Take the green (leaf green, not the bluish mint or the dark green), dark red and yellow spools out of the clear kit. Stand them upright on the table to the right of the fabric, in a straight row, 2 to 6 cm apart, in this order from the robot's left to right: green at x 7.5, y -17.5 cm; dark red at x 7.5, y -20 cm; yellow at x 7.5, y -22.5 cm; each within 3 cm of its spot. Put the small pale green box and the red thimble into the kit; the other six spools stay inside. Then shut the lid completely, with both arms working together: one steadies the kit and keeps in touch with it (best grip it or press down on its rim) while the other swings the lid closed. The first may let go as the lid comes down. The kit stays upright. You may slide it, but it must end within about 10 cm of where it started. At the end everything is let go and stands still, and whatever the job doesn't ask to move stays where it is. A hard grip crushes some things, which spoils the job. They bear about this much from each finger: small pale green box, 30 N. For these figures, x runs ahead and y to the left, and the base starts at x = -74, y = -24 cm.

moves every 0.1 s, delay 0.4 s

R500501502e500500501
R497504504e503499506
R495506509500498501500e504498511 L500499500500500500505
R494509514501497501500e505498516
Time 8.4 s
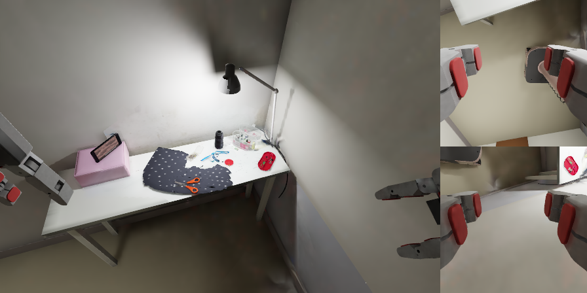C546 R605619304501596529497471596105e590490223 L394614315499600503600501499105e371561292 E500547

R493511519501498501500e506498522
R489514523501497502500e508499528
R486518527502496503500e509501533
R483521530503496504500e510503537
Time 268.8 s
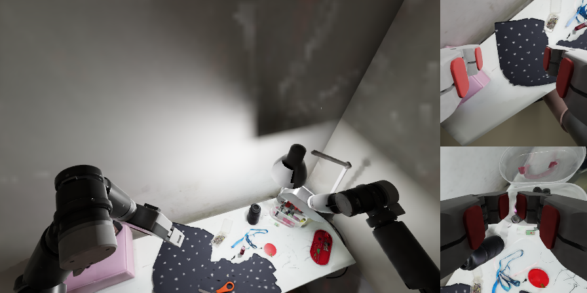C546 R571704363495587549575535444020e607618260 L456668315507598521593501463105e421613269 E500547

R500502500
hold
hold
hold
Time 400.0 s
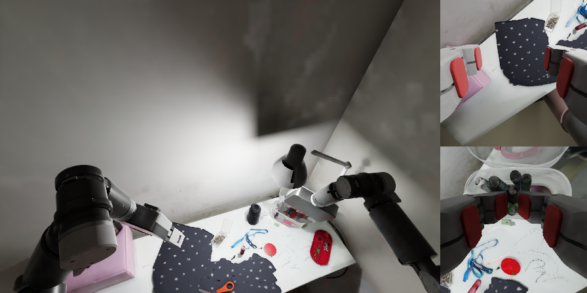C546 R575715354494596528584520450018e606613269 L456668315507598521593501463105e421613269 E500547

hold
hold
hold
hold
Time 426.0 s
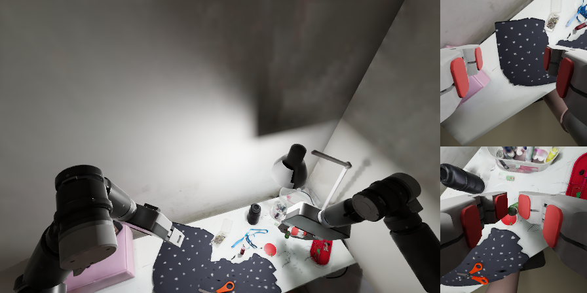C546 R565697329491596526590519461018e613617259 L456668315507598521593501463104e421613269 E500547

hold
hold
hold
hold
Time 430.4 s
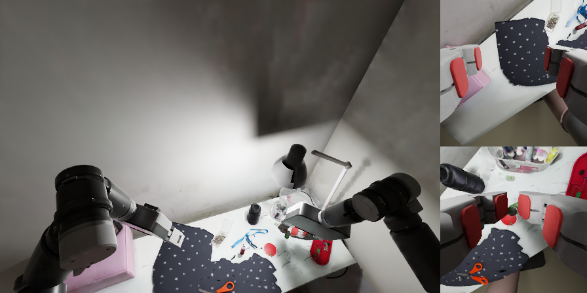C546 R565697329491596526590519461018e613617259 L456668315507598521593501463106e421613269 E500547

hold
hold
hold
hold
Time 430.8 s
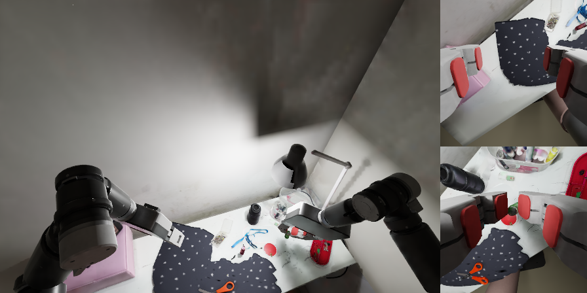C546 R565697329491596526590519461018e613617259 L456668315507598521593501463104e421613269 E500547

hold
R499499498500501500500
R498499497499504500500
R496498495498508501500
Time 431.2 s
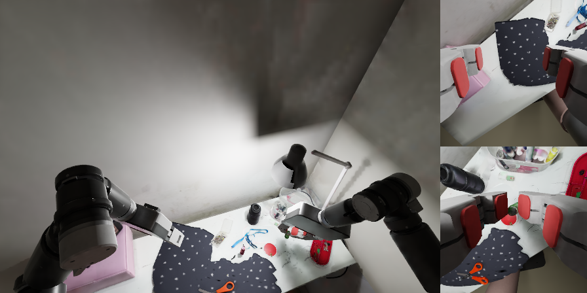C546 R565697329491596526590519461018e613617259 L456668315507598521593501463105e421613269 E500547

R494497494497511501500
R494496492496514501500
R492495491496516502500
R491495491496516502500
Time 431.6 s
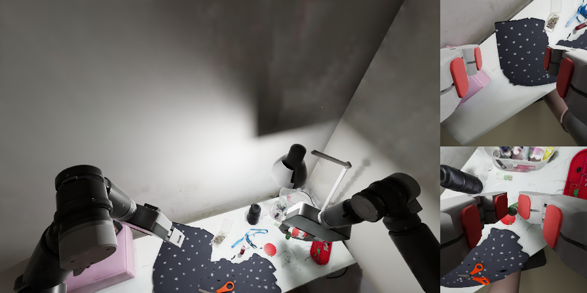C546 R566697328493596526588518457018e611617260 L456668315507598521593501463105e421613269 E500547

R491495491495516501500
R490495491495516501500
R489495491496517502500
R489496492497516502500
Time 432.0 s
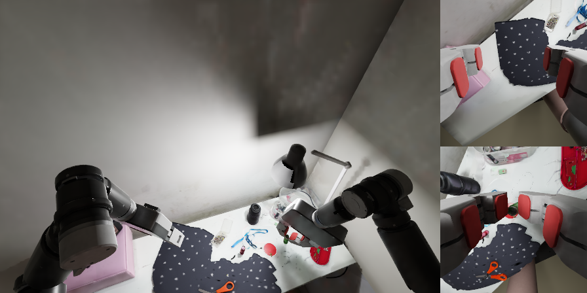C546 R563695324496598521576516437018e604618261 L456668315507598521593501463104e421613269 E500547

R488496493497515501500
R492497495498510501500e481499499
R491498496498509501500e483499498
R488498494498512501500
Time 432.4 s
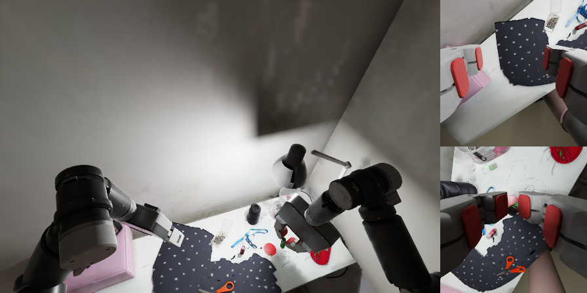C546 R559693320499599515557513419018e594617263 L456668315507598521593501463105e421613269 E500547

R488497495498510501500
R489499496499509501500
R487499498500509501500
R486499497500509500500
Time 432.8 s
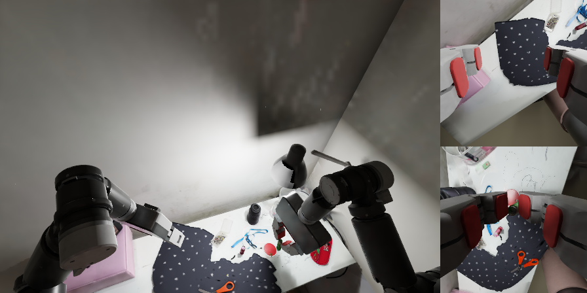C546 R556692318501599512540510409018e586617263 L456668315507598521593501463105e421613269 E500547

R488499497500508500500
R488500499500505500500
R486501501501504500500
R486501501502504500500
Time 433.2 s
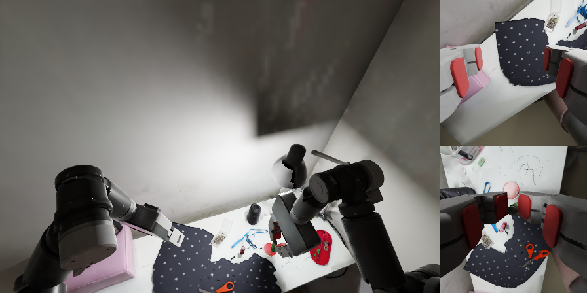C546 R551691316501599510526509404018e580615262 L456668315507598521593501463104e421613269 E500547

R486501501502504500500
R486501500502504500500
R488501500501503500500
R488501501501503500500
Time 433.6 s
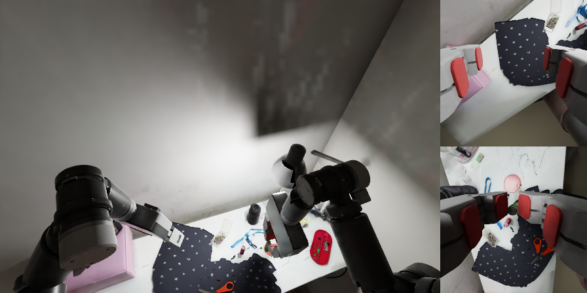C546 R545691316503599511517511402018e575614261 L456668315507598521593501463105e421613268 E500547

R487501501502503500500
R486501501502503500500
R486502501502503500500
R486502501502503500500
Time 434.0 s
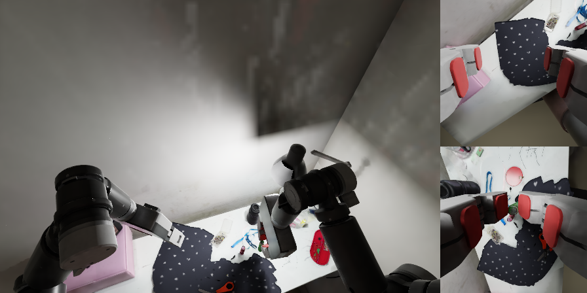C546 R540692316503599513511513402018e571613260 L456668315507598521593501463105e421613268 E500547

R486501502502503499500
R486501502502503499500
R490501500
R491501500501501500500e500497504
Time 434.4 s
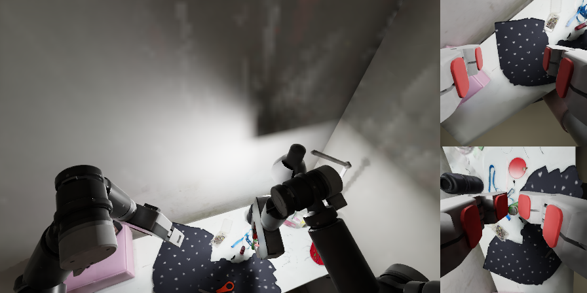C546 R534692318504598517506517402018e567611258 L456668315507598521593501463104e421613268 E500547

R488501502502503500500e499496505
R487501503503503499500
R486501502503502499500
R486501501502503500500
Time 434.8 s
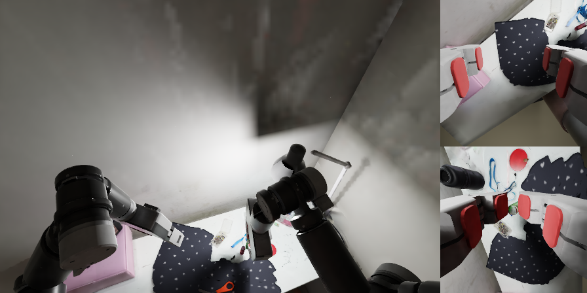C546 R529693318506598519503519402018e563609258 L456668315507598521593501463105e421613268 E500547

R489501501e497494506
R491505501501501500500e500495508
R493507502502502499500
R493507501
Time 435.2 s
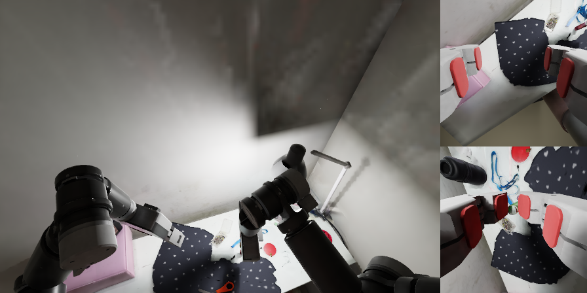C546 R523694319508597522498523403018e560607258 L456668315507598521593501463105e421613268 E500547

R492507501501501500500
R496504500
R499504499e505499508
R500507500e507499509
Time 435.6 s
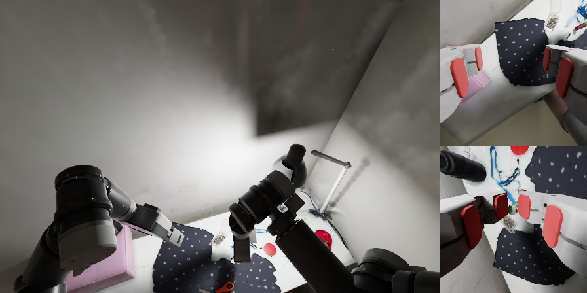C546 R520696319509597524495525403018e559605260 L456668315507598521593501463104e421613268 E500547

R502507502
R501506500
R500506500
R500505500
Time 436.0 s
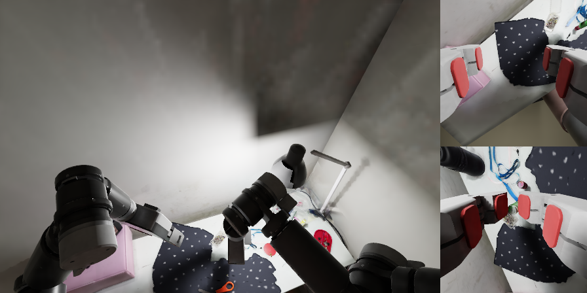C546 R517698319508596525494526403018e558603261 L456668315507598521593501463105e421613268 E500547

R500504500
R501504500e505499507
R501504500e505498508
R501503502
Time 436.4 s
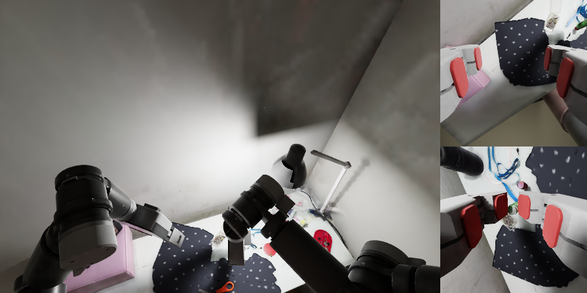C546 R517701320508596525495526404018e559603262 L456668315507598521593501463105e421613268 E500547

R500503500
R500502500
R500502500
R500503499
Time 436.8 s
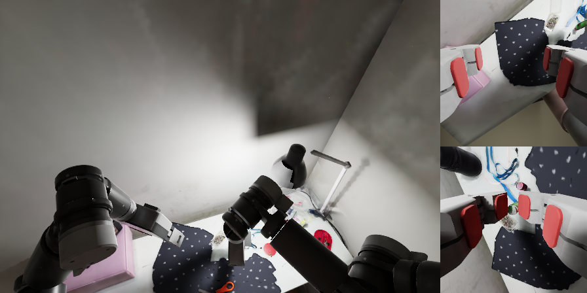C546 R517702320509596525495526404018e560603263 L456668315507598521593501463104e421613268 E500547

R500503500
R501502500e503498506
R500502500e504498506
R500502501
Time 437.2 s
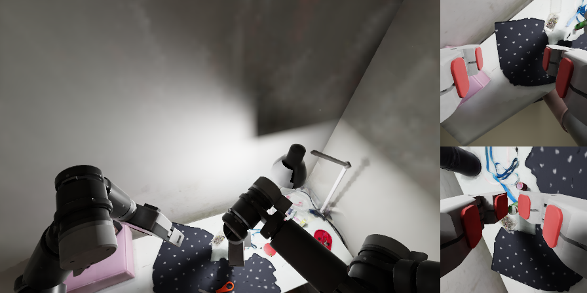C546 R517703320509596525495526404018e560603264 L456668315507598521593501463105e421613268 E500547

R500502500
R501502500
R500502500
R500503500
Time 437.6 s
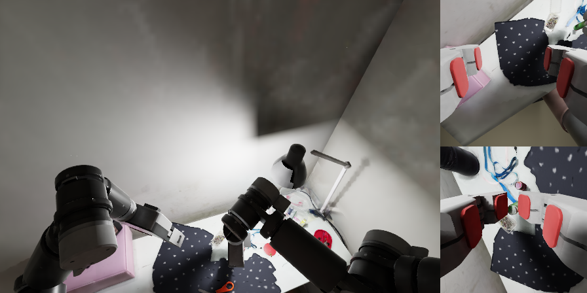C546 R517705320509596525494526403018e561603265 L456668315507598521593501463105e421613268 E500547

R500502500
hold
hold
hold
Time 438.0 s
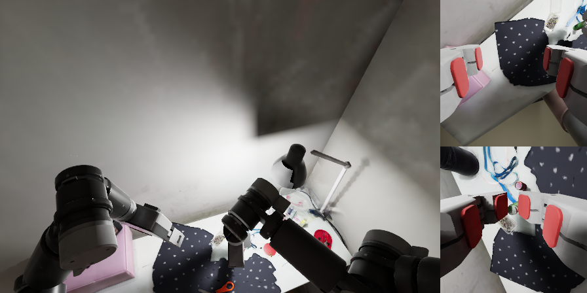C546 R517705320509596525495526404018e561603265 L456668315507598521593501463104e421613268 E500547

hold
hold
hold
hold
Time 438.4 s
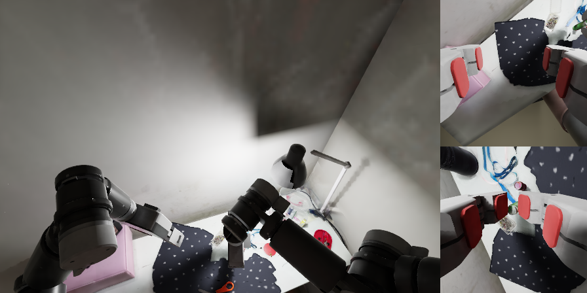C546 R517706320509596525495526403018e561603265 L456668315507598521593501463105e421613268 E500547

hold
hold
hold
hold
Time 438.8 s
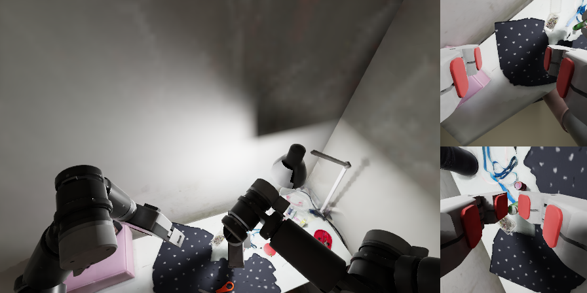C546 R517706320509596525495526403018e561603265 L456668315507598521593501463105e421613268 E500547

hold
hold
hold
hold
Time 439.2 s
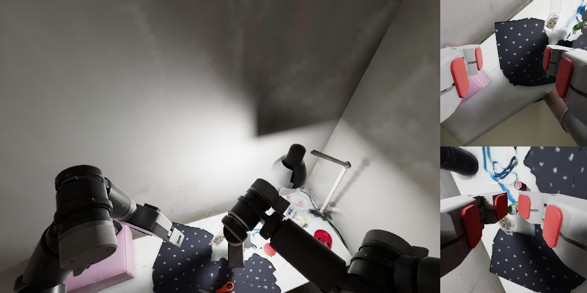C546 R517706320509596525495526403018e561603265 L456668315507598521593501463104e421613268 E500547

hold
hold
hold
hold
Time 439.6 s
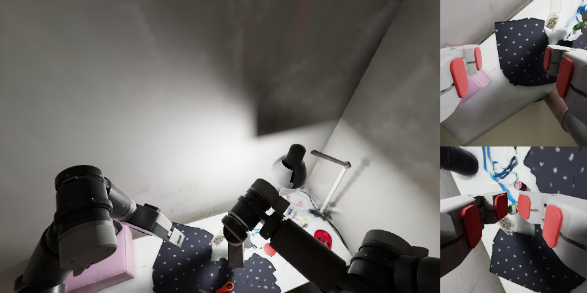C546 R517706320509596525495526403018e561603265 L456668315507598521593501463106e421613268 E500547

hold
hold
hold
hold
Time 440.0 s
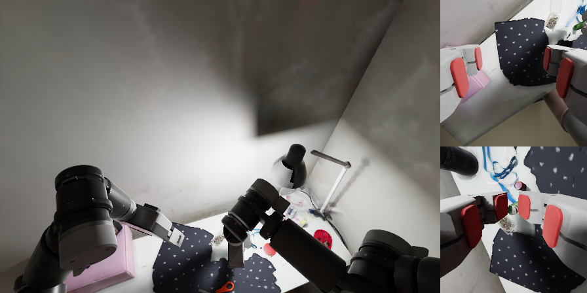C546 R517706320509596525495526403018e561603265 L456668315507598521593501463105e421613268 E500547

hold
hold
hold
hold
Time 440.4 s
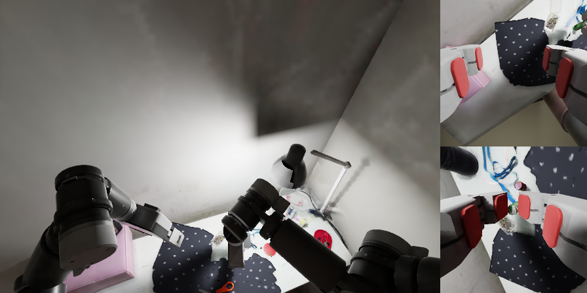C546 R517706320509596525495526403018e561603265 L456668315507598521593501463105e421613268 E500547

hold
hold
hold
hold
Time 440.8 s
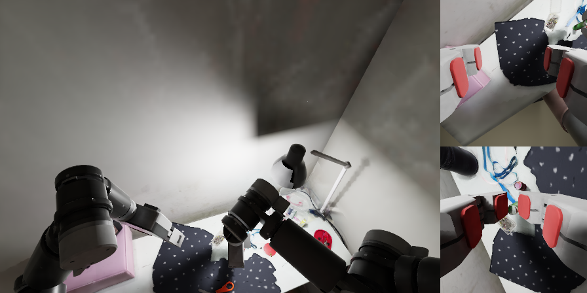C546 R517706320509596525495526403018e561603265 L456668315507598521593501463106e421613268 E500547

hold
hold
hold
hold
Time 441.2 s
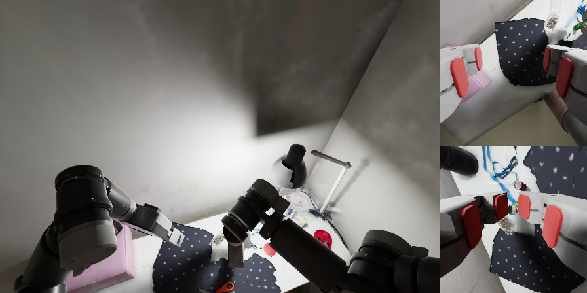C546 R517706320509596525495526403018e561603265 L456668315507598521593501463104e421613268 E500547

hold
hold
hold
hold
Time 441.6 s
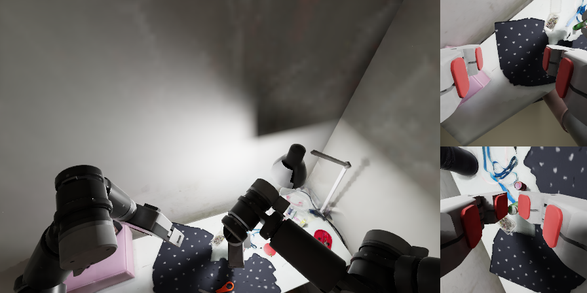C546 R517706320509596525495526403018e561603265 L456668315507598521593501463105e421613268 E500547

hold
hold
hold
hold
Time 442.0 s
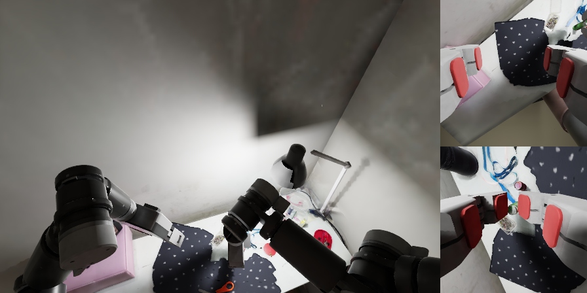C546 R517706320509596525495526403018e561603265 L456668315507598521593501463106e421613268 E500547

hold
hold
hold
hold
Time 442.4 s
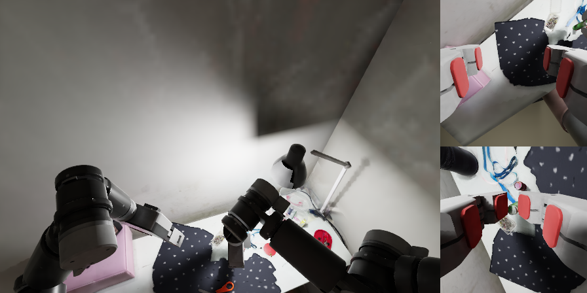C546 R517706320509596525495526403018e561603265 L456668315507598521593501463104e421613268 E500547

hold
hold
hold
hold
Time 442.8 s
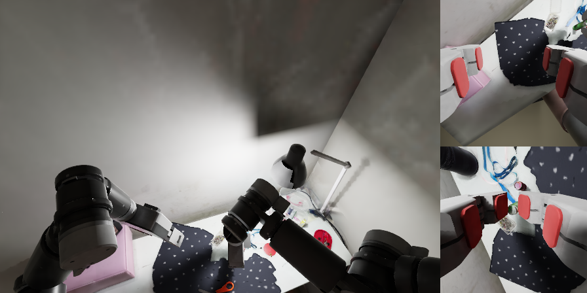C546 R517706320509596525495526403018e561603265 L456668315507598521593501463105e421613268 E500547

hold
hold
hold
hold
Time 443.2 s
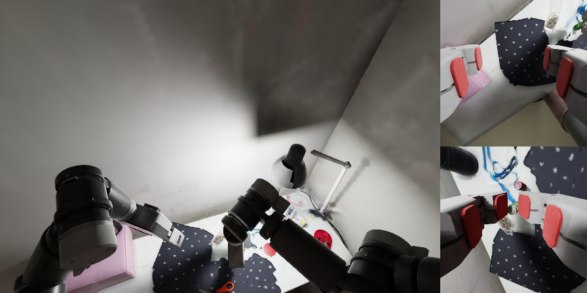C546 R517706320509596525495526403018e561603265 L456668315507598521593501463106e421613268 E500547

hold
hold
hold
hold
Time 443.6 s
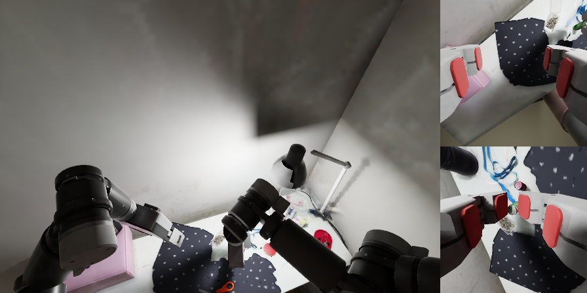C546 R517706320509596525495526403018e561603265 L456668315507598521593501463105e421613268 E500547

hold
hold
hold
hold
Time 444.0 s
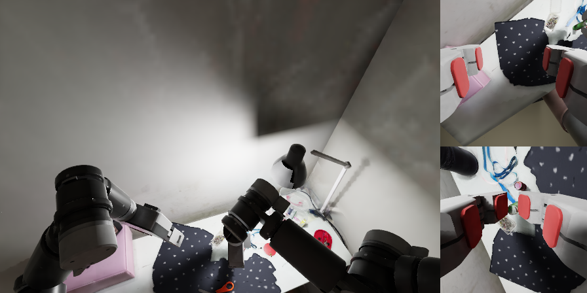C546 R517706320509596525495526403018e561603265 L456668315507598521593501463105e421613268 E500547

hold
hold
hold
hold
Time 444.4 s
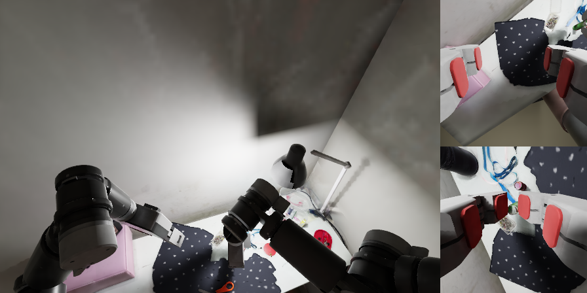C546 R517706320509596525495526403018e561603265 L456668315507598521593501463105e421613268 E500547

hold
hold
hold
hold
